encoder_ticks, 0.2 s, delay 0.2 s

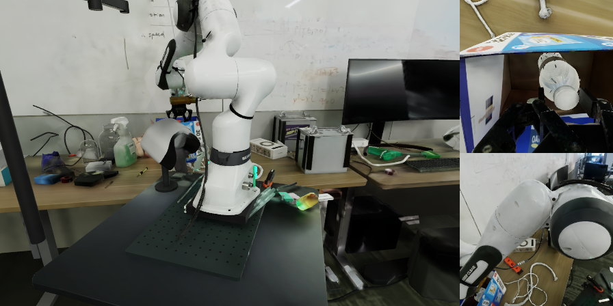R joints 35 40 6 -95 -7 139 6, 531 462 195, 5 4 -100, -63 77 0, 52. Camera -705 -222 525, 90 29 -33, 31 -95 0
2452,2504,2120,970,1965,3629,2115,52

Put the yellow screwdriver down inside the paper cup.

2452,2499,2119,967,1966,3624,2115,52
